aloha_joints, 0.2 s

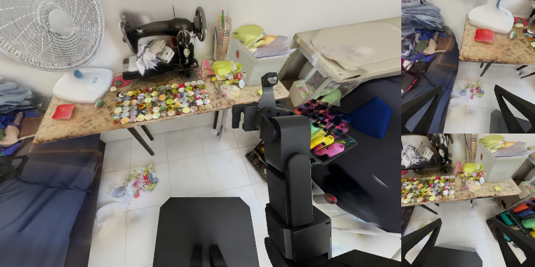R joints -1 0 14 -129 5 -6 75, 494 -129 169, 81 10 -58, 11 -99 -1, 99. L joints -25 -37 52 82 45 -29 -41, 355 653 79, 76 22 -61, 28 -96 1, 99. Torso joints 66. Base. Camera 217 24 500, 50 0 -87, 0 -100 0
[-0.445, -0.641, 0.906, 1.431, 0.779, -0.506, -0.724, 0.99, -0.020, -0.004, 0.245, -2.248, 0.079, -0.107, 1.315, 0.99, 0.066, 0.000, 0.000, 0.000]

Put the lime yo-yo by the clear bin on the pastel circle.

[-0.444, -0.641, 0.906, 1.431, 0.778, -0.506, -0.724, 0.99, -0.020, -0.003, 0.245, -2.248, 0.079, -0.107, 1.315, 0.99, 0.066, 0.010, 0.000, -0.005]
